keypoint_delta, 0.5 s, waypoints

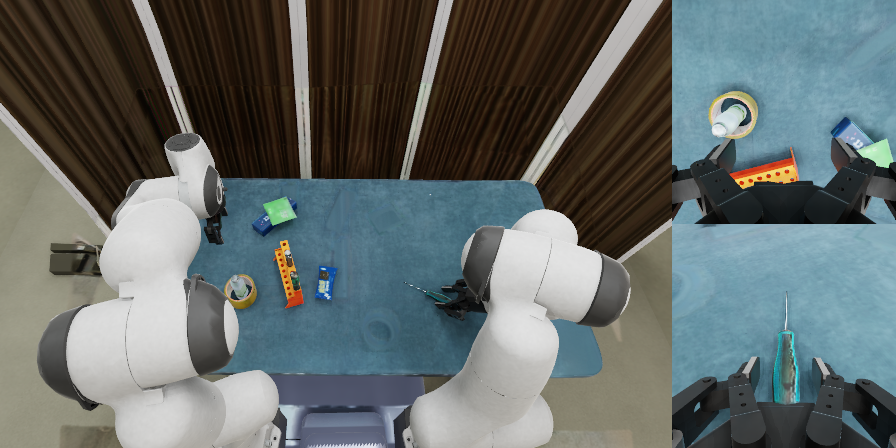R 334 1106 457, -62 71 34, 47 0 88, 48. L -309 901 574, 0 100 0, -4 0 100, 85. Camera 1133, 1 84 55, 100 -1 0

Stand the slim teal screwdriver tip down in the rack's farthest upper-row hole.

R498503502519501533481502463 L500500500500500496500500505
